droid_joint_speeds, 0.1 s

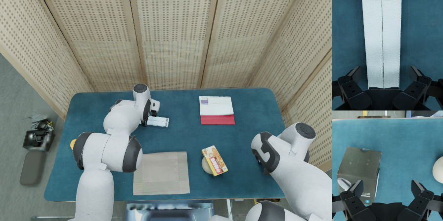R joints -25 -11 -9 -151 -3 140 102, 345 -487 183, 0 0 -100, -1 100 0, 85. L joints -16 41 6 -101 -6 141 47, 643 132 30, -1 0 -100, -99 16 1, 85. Camera 50 -13 1170, 50 2 -87, 0 -100 -2

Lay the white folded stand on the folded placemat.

[0.00, 0.00, 0.00, 0.00, 0.00, 0.00, 0.00, 0.00, 0.00, -0.01, 0.00, -0.01, 0.00, 0.00, 0.00, 0.00]
